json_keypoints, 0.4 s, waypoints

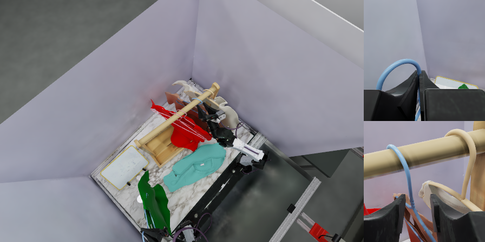R 453 -282 512, 88 -34 34, -30 -94 -17, 38. L 241 337 646, 91 34 23, 37 -92 -10, 5. Camera 286 58 1478, 19 -20 -96, -73 -68 0
{"right": {"points": [348.1, -241.1, 471.2, 462.0, -255.1, 516.8, 444.4, -309.5, 507.1]}, "left": {"points": [131.8, 296.6, 618.9, 245.9, 326.0, 645.0, 236.8, 348.7, 647.3]}}

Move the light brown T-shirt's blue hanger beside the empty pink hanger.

{"right": {"points": [361.2, -237.6, 461.9, 476.4, -249.0, 505.0, 459.5, -304.0, 496.3]}, "left": {"points": [131.7, 296.6, 619.0, 244.9, 328.1, 645.3, 237.5, 346.6, 647.3]}}
